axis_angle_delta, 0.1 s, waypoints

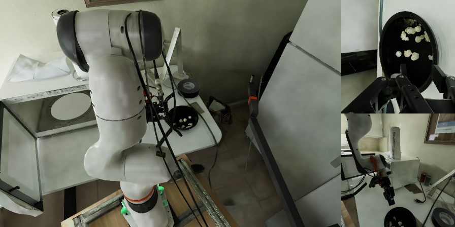R 312 -293 103, -20 -75 -63, 11 63 -77, 41. Camera -275 27 862, 58 -34 -74, -51 -86 0

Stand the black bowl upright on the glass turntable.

position: 0.7 1.6 -1.7; rotation: -0.92 -0.05 0.38 4.3; gripper: 4.1
